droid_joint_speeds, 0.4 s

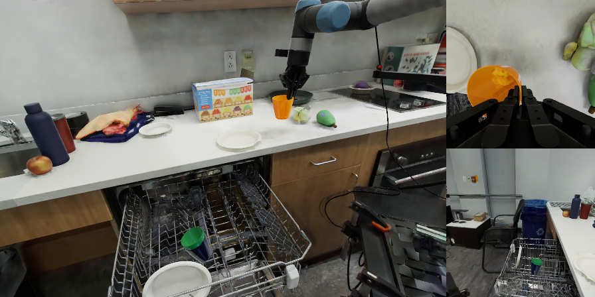R joints -230 -64 74 -100 -83 -8, 561 -410 153, 11 7 -99, -66 -74 -13, 3. Camera 444 457 366, 39 -80 -45, -91 -41 -7

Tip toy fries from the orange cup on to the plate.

[0.01, 0.00, 0.01, -0.03, -0.01, -0.02, 1.00]
